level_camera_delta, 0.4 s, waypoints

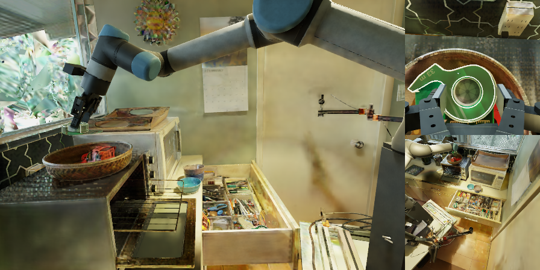R -386 96 704, -49 87 -1, -4 -1 100, 50. Camera 496, -1 21 98, 100 4 0

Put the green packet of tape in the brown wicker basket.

R471578492501489500461
